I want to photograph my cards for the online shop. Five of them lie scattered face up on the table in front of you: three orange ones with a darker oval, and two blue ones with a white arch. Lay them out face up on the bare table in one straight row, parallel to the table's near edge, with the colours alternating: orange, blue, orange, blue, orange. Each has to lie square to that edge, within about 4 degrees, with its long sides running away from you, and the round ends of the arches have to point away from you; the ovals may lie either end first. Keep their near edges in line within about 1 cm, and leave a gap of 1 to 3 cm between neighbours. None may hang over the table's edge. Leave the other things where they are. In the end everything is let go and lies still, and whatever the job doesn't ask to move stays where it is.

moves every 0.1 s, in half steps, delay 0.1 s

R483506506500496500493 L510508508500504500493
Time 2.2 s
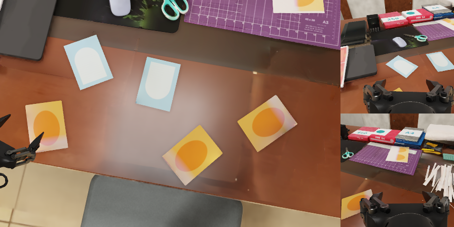C577 R616777304484558580598501519090e588739161 L419777309537559572589501454089e388732169

R467514509500492500494 L520514516502508500493
R446522516502488500484 L530520524502512500485
R434526519502486500488e514484499 L532524526502514498489e450502544
R452518513500490502491e518478496 L522516518502510498492e456490532
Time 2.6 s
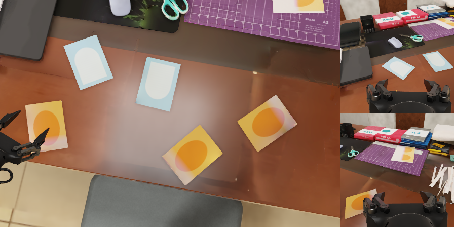C577 R609779306480557580597500524078e588739161 L423779313541558570586501448078e385734174

R451522509498490500482 L520520514500508500484
R442526515500488500484 L529524520500510500486
R428530518502484502489 L532524526502514498490
R431526521502484502482e520492514 L535526529502516498482e457506557
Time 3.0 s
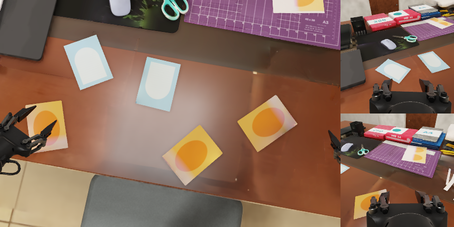C577 R598784309473556578595500532058e591737162 L428783317547558567582501442061e377734182

R431528521500486502484e524490517 L535530529500516498484e455504565
R433530519500486500489 L537530529500516498488
R432528517502484500482 L537530531502514498481
R431528519502484500484 L539530530502516500483
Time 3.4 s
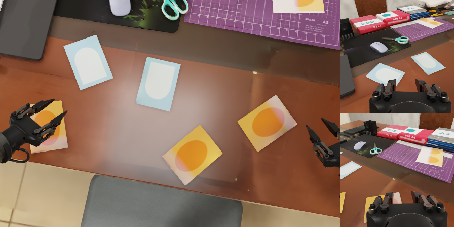C577 R585789313465555576591500541040e594737165 L435788323555556562575501434042e370736194

R434528519500486502488 L539530530500516500488e476512567
R433528521500486502482 L537530531500516498481e479510570
R435528521502486500484 L537530531502516498484
R435528521502486500489 L535532529502516498489
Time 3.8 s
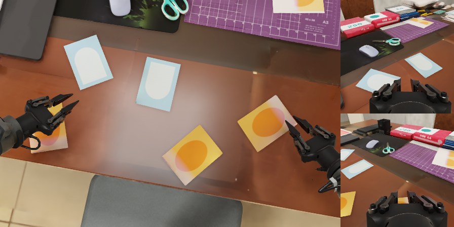C577 R572795317458554573586500550018e595739170 L443794329562555556567501426019e367740207

R435528521500486502492 L537532531502516498492
R433528521500486502495 L536532533500516498494
R433526521502486502500 L536530531500516498500
R431526521502486502500 L536528533502516500500
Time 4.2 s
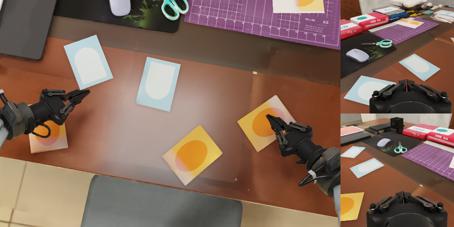C577 R559801320451554568581500559004e596743177 L450800335569554549558500418004e367744219

R431528521500486502500 L537530531500516500500
R433526521501486504500 L537530531500514498500
R433524521503486503500e459554538 L537530531502514498500
R431526521502486502500e445562537 L537532531500516498500
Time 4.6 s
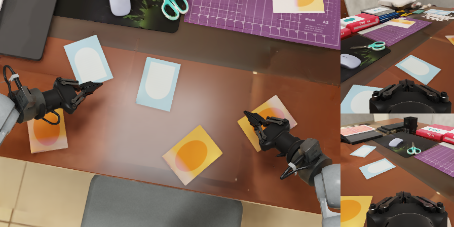C577 R545807324443553562573499568003e593750185 L459806342575552541547501412003e371750233

R428522526501488504500 L536530533500516498500
R428522526501486504500 L536530535502516498500
R429526524503486503500e448548542 L537532531500516498500
R431526521503486503500e435552539 L536530531500514498500
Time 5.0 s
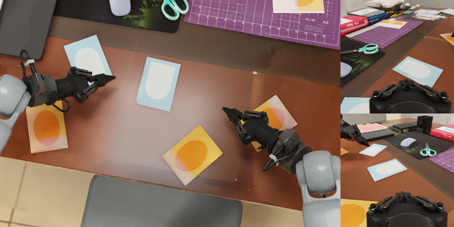C577 R531813327436552556566499575003e585759193 L466812348580551531536500407003e377754244

R428522524501488506500 L534528531500514498500
R430522526501488504500 L533528528500514498500
R429524522501486504500e442536545 L533526528500512498500
R433524521501486504500e432538544 L530526526500512498500
